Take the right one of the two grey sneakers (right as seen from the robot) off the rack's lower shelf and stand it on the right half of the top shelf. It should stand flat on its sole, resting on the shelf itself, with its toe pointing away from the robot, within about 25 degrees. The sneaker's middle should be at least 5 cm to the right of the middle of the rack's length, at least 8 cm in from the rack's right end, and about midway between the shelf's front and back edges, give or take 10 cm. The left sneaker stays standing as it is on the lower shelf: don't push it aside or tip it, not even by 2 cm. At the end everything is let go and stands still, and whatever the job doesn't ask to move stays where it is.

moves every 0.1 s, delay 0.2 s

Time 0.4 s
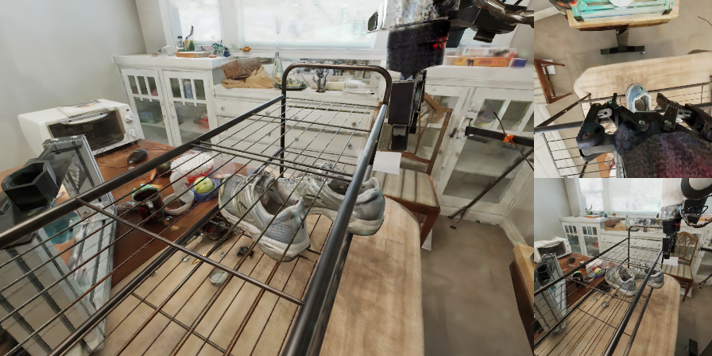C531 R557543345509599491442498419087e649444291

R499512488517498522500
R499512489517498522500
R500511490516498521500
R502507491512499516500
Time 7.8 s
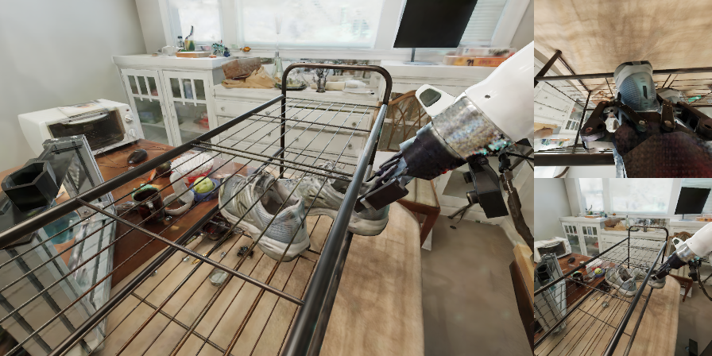C531 R542570345449580531447499415070e640444287

R502494500
R501497500
hold
hold
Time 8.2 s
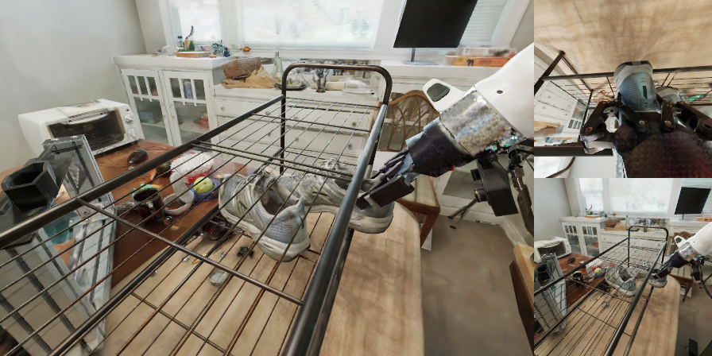C531 R543567344449580533446500416070e643444284

R498502500
R498502500
R500502499500503500490
R501502497500506500490
R505501494501513500490
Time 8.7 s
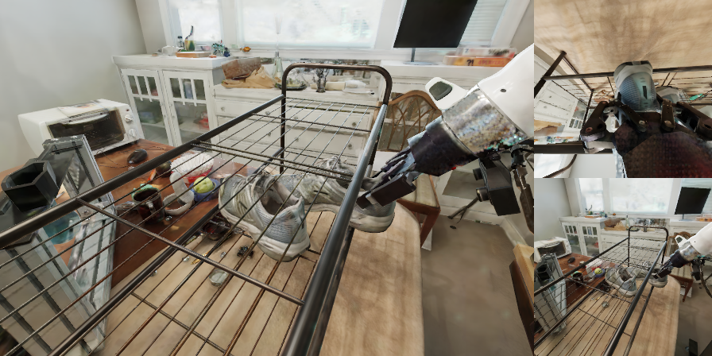C531 R543567344449580533445500416070e643444282

R510499493503519500490
R515496491505524500490
R521494490506527499490
R526492489507528499490
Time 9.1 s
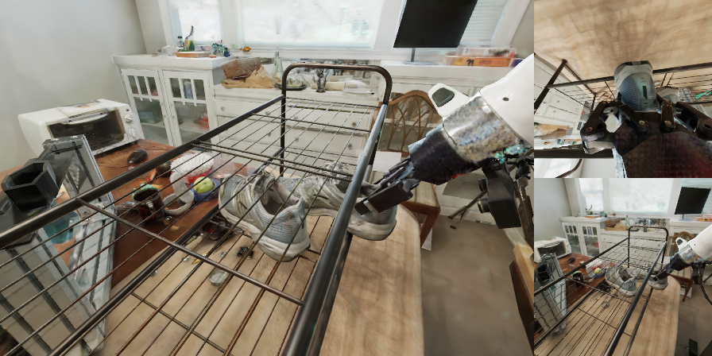C531 R543568341452580536438498421070e641445277

R529490488508529499490
R532486483508528499490
R534484477507527499490
R526484479506520500490
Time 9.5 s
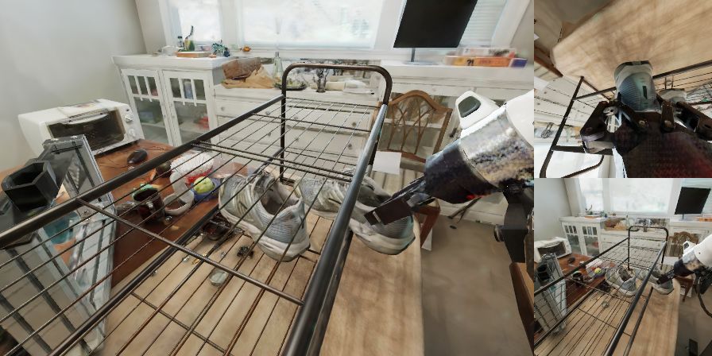C531 R549569334468581549418502442070e646454252

R524481476505516501490
R525481473504513501490e558550463
R528482469501512500490e562549472
R520485476501508501490
